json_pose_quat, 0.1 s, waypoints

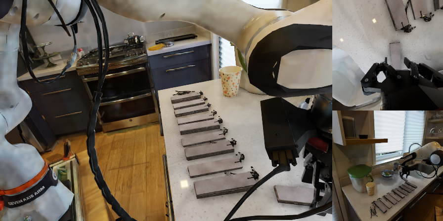R 540 -429 17, -1 1 -100, 76 64 0, 64. Camera 241 -516 369, 33 80 -49, 87 -46 -17
{"arm": {"position": [0.540, -0.429, 0.017], "rotation": [0.009, -0.422, -0.907, -0.001], "gripper": 0.064}}

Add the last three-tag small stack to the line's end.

{"arm": {"position": [0.545, -0.431, 0.012], "rotation": [0.000, -0.421, -0.907, 0.002], "gripper": 0.063}}
